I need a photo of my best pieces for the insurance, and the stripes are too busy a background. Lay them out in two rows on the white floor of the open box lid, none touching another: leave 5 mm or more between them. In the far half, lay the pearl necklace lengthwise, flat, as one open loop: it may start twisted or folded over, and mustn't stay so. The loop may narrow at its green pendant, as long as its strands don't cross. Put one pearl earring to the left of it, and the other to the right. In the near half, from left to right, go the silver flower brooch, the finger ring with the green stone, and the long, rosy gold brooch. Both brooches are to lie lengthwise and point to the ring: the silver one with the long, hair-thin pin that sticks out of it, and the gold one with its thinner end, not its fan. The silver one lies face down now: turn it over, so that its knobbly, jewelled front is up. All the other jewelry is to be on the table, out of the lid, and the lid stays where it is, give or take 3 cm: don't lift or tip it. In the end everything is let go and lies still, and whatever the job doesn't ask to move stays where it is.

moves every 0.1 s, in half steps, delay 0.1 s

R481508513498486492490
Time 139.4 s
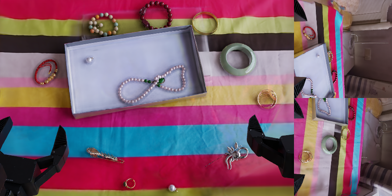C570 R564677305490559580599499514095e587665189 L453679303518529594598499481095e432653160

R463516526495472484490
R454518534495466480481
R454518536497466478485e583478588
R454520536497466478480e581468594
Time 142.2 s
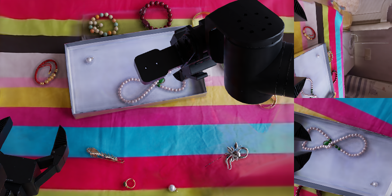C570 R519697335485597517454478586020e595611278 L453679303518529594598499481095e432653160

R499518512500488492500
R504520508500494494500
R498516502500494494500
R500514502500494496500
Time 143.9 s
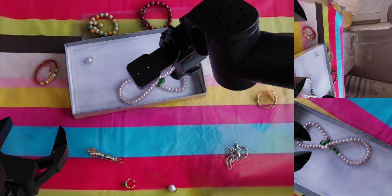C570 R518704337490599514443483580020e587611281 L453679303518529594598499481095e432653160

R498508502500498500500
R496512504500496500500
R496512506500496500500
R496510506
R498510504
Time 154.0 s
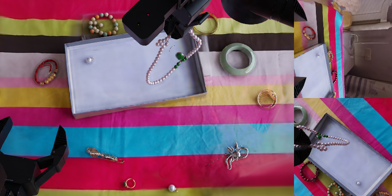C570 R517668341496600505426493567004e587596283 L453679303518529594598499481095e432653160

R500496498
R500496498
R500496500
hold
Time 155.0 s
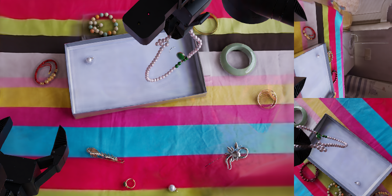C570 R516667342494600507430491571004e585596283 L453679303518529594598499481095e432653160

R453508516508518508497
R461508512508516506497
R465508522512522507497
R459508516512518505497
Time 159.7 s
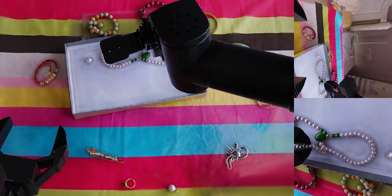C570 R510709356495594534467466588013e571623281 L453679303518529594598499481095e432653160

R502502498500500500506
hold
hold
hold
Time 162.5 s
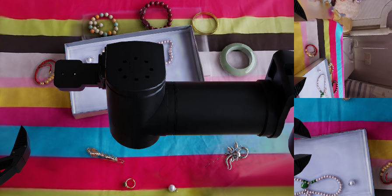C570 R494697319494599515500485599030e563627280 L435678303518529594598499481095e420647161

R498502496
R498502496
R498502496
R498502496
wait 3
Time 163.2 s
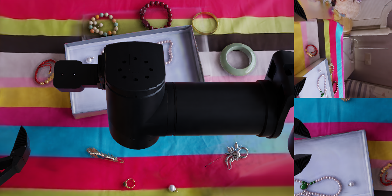C570 R493698319494599514500486599030e563628280 L435679303518529594598499481095e420647161

hold
R487502477490502509500
R487500473496508504500
R484500457498516506500e489426529
R477498441498522506500e486416531
R475484445500524508500e487424529
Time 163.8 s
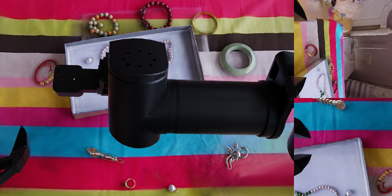C570 R491701314490599510504491600030e563627280 L435679303518529594598499481095e420647161

R464476424499526512500e489452517
R457472406495530516500e494486504
R453470402493532518500e498510496
R457472412493528516500
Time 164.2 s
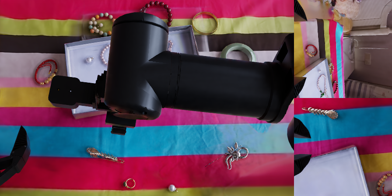C570 R487701305486598510515492599030e562624281 L435679303518529594598499481095e420647161

R464486426491524514500
R473502443493518510500
R484516467494510506500e516478509
R493516482496506504500e519454519
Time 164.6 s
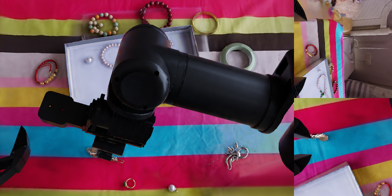C570 R480700292478597506527500596030e563629279 L435679303518529594598499481095e420647161

R508512500
R504512492500502500500
R497508490500504502500
R497510488e506478508
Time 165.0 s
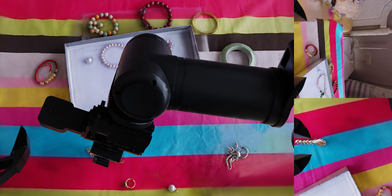C570 R480702291478597507529500596030e565625281 L435679303518529594598499481095e420647161

R497510490e505474510
R504508498502502500500
R502506498
R504504498
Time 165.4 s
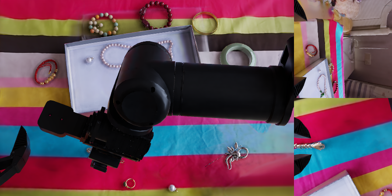C570 R480704290477597507531500595030e565623282 L435679303518529594598499481095e420647161

hold
hold
R504518500
R504536500500502498500
R504538500
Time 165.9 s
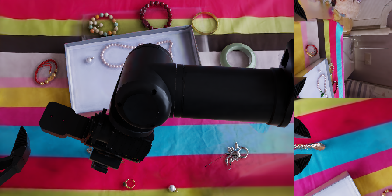C570 R480707289477597507532501595030e565624281 L435679303518529594598499481095e420647161

R502528502
R500518504
R502514504
R500508502502500500477
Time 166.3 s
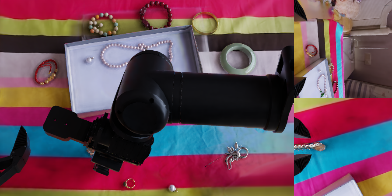C570 R480710289478597507532501595030e565626280 L435679303518529594598499481095e420647161

R502504502502500500477
R502502504502500500483
R502502504502500500494
R502502504502500500494
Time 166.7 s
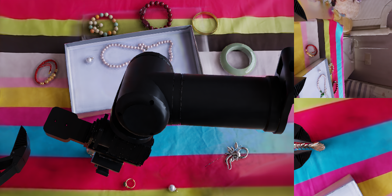C570 R480711289477597507532501595014e565627280 L435679303518529594598499481095e420647161

R502502504502500500494
R502488504
R502474502
R498446500
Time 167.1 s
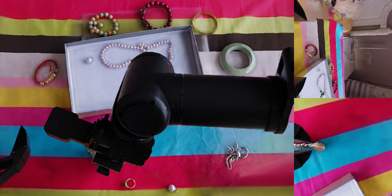C570 R481709289478597508532500595014e565625281 L435679303518529594598499481095e420647161

R496426502e503452518
R496448506e501462514
R498480508
R502500500
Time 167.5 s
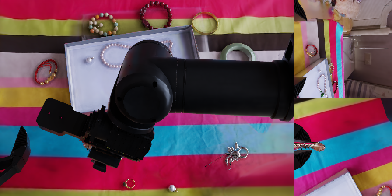C570 R480700290477597508532500595014e567620283 L435679303518529594598499481095e420647161

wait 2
R517488517498512500490
R534478536498526500490
R536484546500536500490
R530492538500538500490
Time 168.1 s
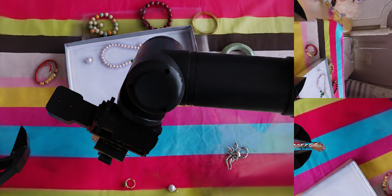C570 R485698295479597511546500589014e571620282 L435679303518529594598499481095e419647161

R528500529498538500490 L527508489492510508490
R527504527496536500490 L555518475485520517490e454474506
R517504513498522500490 L543510482489516513492e462480506
R517502515498524500490 L545512480489516515486
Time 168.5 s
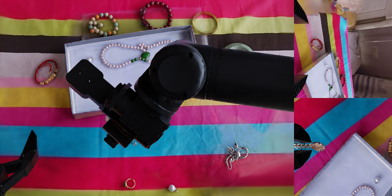C570 R490698301482597515566500576014e576621281 L442681300524537590596504473086e414644162

R521500519498532502490 L555518475483520519490
R517500517498522502490 L545508482489516513492
R515500513498522500490 L543504484491516513487
R519498521498532500490 L555516475485520519490
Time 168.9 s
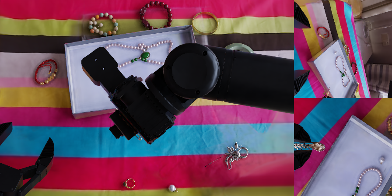C570 R494698305485597517578501562014e580622280 L450685296529549582592511461074e407642166

R517500515498524500490 L545506484491516514492
R517500515498522502490 L545504486491516513487
R519498521498532502490 L555514477485520519489
R517500517498524500490 L545504486491516513492
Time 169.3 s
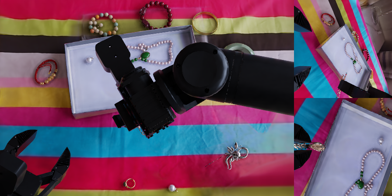C570 R498698309488597519588501548014e583624279 L459688291532559574585516450062e402643172

R513500513496522502490 L547502486491516511487
R521498523498532502490 L555514477485520517490e485538593
R519500517498524500490 L545502488493516512492e486528577
R515500513498522500490e510492499 L544500492493518514489
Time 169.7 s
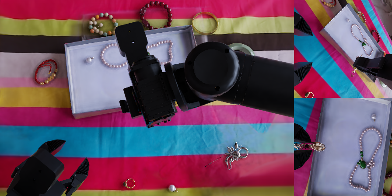C570 R502698313492598520596502529014e586625277 L469690287534570563576520438048e399650189

R521498523498532502490e510490501 L553512479485522519491
R530498531498538500490 L559502485485526519490
R530500529498538500490 L556500489485526519494
R523502523498538500490 L534502500483524525495e481458711
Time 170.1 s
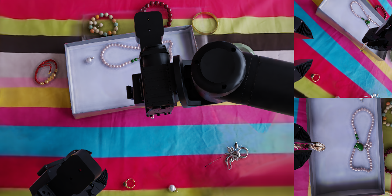C570 R507698318496598521600503508014e587625277 L479694281534579550564519426038e401656207

R523502521498540500490 L528504495478526531500e493442721
R517500517498538502490e502492502 L524502495474532535500e508426728
R513500513498538504490e500486506 L518498497472534540500e524408725
R513498515500538502490 L510500501472536543500e537398712
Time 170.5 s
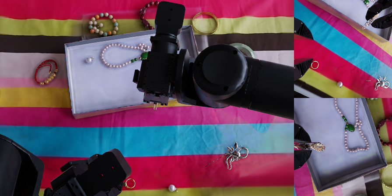C570 R511698323501598520597504476014e588626276 L487696277532589534549516414034e403649237

R513498509500538502490 L508502506476534543500e554396685
R506500506498536502490 L510504507480532537500e564404649
R506500508500536502490e486492509 L516506507483528529500
R507500512500538502490e485486511 L522506499483526525500
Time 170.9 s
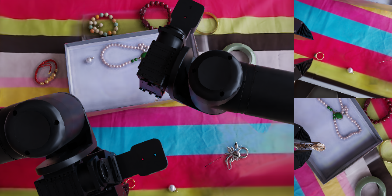C570 R514698325505598519586505450014e586627276 L490697276514598513526509404034e413634266

R511498511500538500490 L524506495483526525500
R509498510500536502490 L518532497487520521500e571456552
R509502510500536502490 L514558501491516514500e556472533
R504500508500522502490e487480513 L506542502496510508500
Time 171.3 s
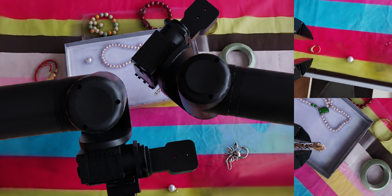C570 R516698327509598517572506431014e584626278 L494702274503600501512501401034e425627276

R504500508500524502490e485474515 L504512500
R513494513502532500490
R509500512500538500490 L504498504e503468512
R509502510498538502490 L504498504e501458516
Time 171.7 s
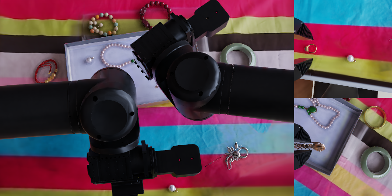C570 R518698330512598515553507415014e579623280 L495706273500600499510499400034e428625278

R507502510498538502490e473488511 L500494506
R511500509498540502490e473482511
R511494515502538500490
R511498513502538502490 Le503456514
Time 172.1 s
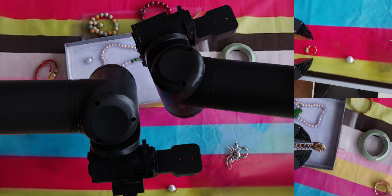C570 R521698332515598511527507404014e574624281 L495706274500600500509500400034e429621280

R506530508500530502490 Le503446516
R504562504498522502490 L494498506
R502560498496512502490
R500538496496506500490 Le505462510
